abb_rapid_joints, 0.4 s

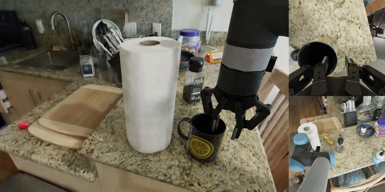R joints -156 -85 124 -129 -90 91, 344 303 107, -1 0 -100, -91 -41 1, 36. Camera 156 602 384, 76 -38 -52, -46 -89 -2
MoveAbsJ [-155.6,-85.1,124.1,-128.6,-89.9,90.5], vmax, fine, tool0;
g_MoveTo 35.8;

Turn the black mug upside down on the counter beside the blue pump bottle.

MoveAbsJ [-155.8,-83.8,124.9,-130.7,-89.9,90.4], vmax, fine, tool0;
g_MoveTo 0.0;
